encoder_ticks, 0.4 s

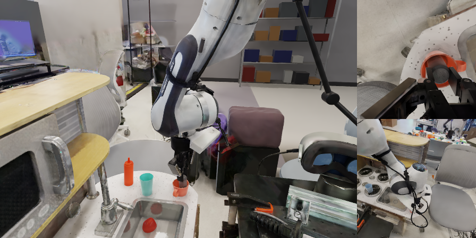R joints -13 55 -18 -104 29 155 -29, 516 -327 71, -3 -2 -100, 35 94 -3, 27. Camera 397 326 531, 19 -92 -35, -98 -20 0
1902,2675,1846,865,2383,3812,1714,27

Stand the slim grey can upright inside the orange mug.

1876,2694,1871,888,2397,3822,1693,0
